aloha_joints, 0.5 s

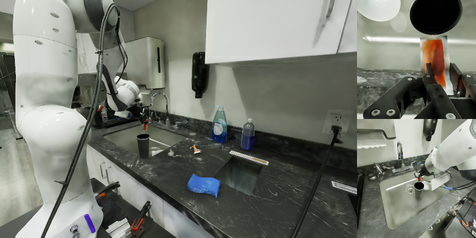R joints -2 9 29 -133 -69 158 91, 539 269 113, 55 -4 -83, 7 100 0, 30. Camera -101 -460 400, 79 54 -27, 56 -83 -1
[-0.029, 0.160, 0.502, -2.323, -1.206, 2.764, 1.583, 0.34]

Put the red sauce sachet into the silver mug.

[0.002, 0.282, 0.458, -2.291, -1.470, 2.757, 1.821, 0.00]
